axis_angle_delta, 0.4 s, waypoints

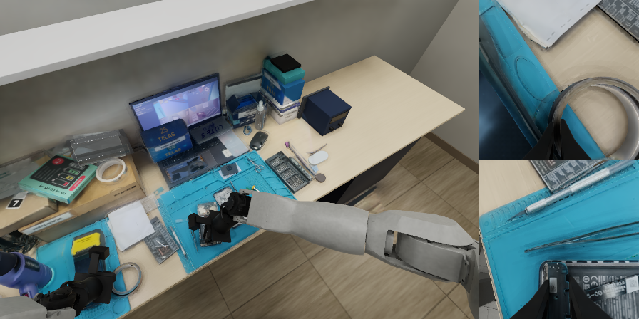R 412 170 21, -20 54 -82, 98 17 -12, 17. L 292 445 42, 46 -1 -89, -10 -99 -4, 6. Base. Camera 159 61 816, 59 0 -81, 0 -100 0

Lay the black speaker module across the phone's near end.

right position: 0.0 0.0 0.0; rotation: -0.41 0.40 -0.82 0.1; gripper: 2.8
left position: -0.1 0.1 -0.1; rotation: 0.64 0.58 -0.50 0.4; gripper: 2.2
